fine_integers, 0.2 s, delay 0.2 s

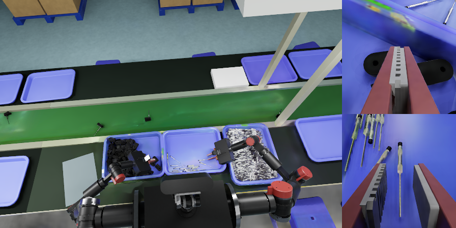R 344 -211 51, 0 71 -71, 100 4 5, 19. L 351 154 63, 30 -67 -68, -90 -43 3, 0. Camera -99 41 1347, 52 -2 -85, -8 -100 -3
34411,-21145,5112,-17130,-18235,-7586,1911,35133,15403,6302,21528,-13336,9099,0

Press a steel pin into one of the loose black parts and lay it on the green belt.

34438,-21161,4669,-17125,-18259,-7586,1761,35411,15213,5652,21501,-13360,9119,0
